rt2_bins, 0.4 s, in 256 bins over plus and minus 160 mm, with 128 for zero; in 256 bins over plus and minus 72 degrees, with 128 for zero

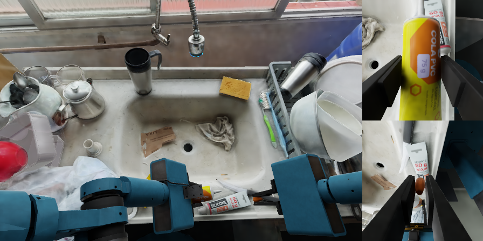R 373 -257 107, -1 43 -90, -100 0 0, 12. L 391 -102 65, 4 -55 -83, -100 -9 2, 41. Camera 342 -40 615, 44 -5 -89, -4 -100 4

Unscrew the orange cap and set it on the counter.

0 123 117 117 111 128 128 223 128 130 118 137 128 131 123
